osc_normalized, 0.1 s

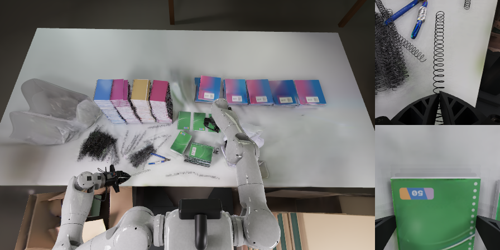R 574 -147 16, 3 0 -100, 6 100 0, 78. L 237 359 56, 23 -60 -76, -93 -36 0, 11. Camera 58 47 1235, 39 -1 -92, 0 -100 2

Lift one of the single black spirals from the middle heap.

[0.000, 0.003, 0.001, 0.000, 0.000, 0.000, -1.00, 0.024, -0.040, 0.033, 0.000, 0.000, 0.000, 1.00]
